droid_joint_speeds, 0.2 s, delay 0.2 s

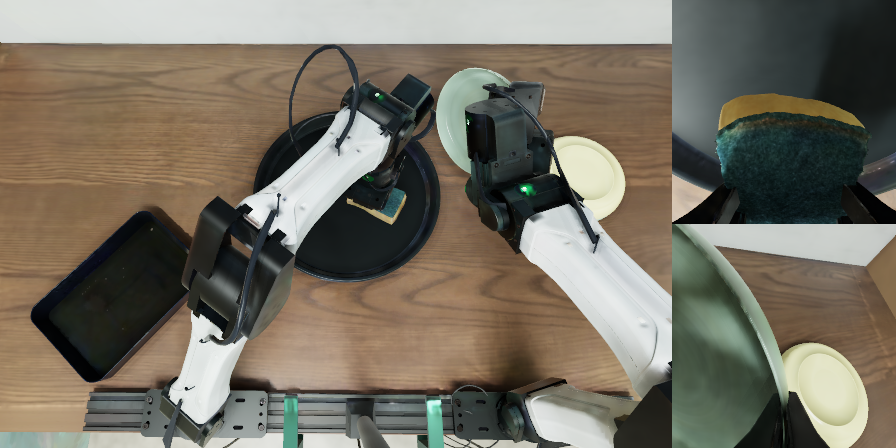R joints 17 86 59 -16 45 5, 408 -249 213, 69 -53 -49, -33 -83 44, 4. L joints -37 127 114 -74 3 -102, 353 -23 109, 1 -6 -100, 91 -42 3, 40. Camera 64 36 787, 33 1 -94, 1 -100 0

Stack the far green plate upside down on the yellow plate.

[-0.37, 0.03, -0.28, 0.89, -0.25, -1.17, 1.00, -0.01, 0.06, -0.38, 0.46, -0.02, -0.02, 0.69]
